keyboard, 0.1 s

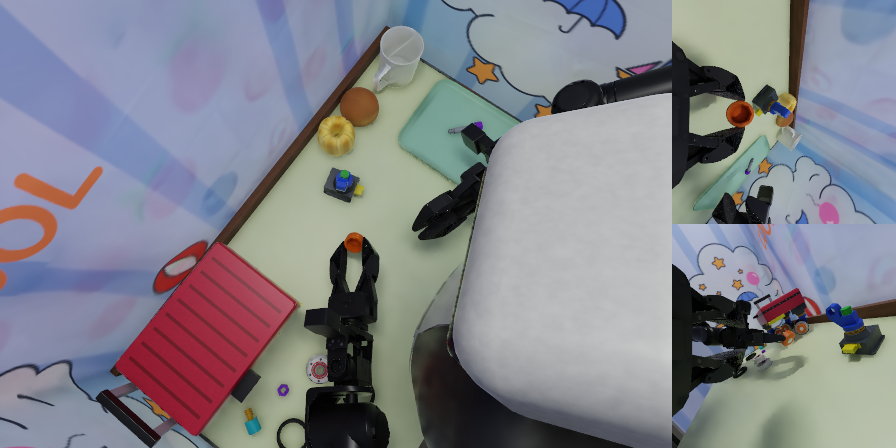R 162 725 138, -80 27 -54, 47 84 -27, 34. L 39 791 124, 5 29 96, 87 -49 10, 41. Camera 871, 0 98 21, 100 0 0

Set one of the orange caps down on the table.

R> f3 w7 i1 q4 j1 L> a4 f5 w2 k3 q1 j1 x14
